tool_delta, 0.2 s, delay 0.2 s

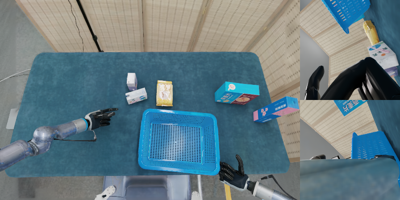R 337 753 37, -25 -26 93, -53 84 10, 99, tips -12 72 137, -19 157 139, -24 80 87, -36 83 68, -53 81 63. L -164 740 238, 91 -15 39, -7 87 48, 97, tips 5 67 138, 17 154 141, 23 76 89, 35 81 71, 51 82 61. Camera 840, 1 93 38, 100 -1 0

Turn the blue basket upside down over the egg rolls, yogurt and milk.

R515497533500499498506t500501500i500499500 L522486505503487468508t500499500i500501500
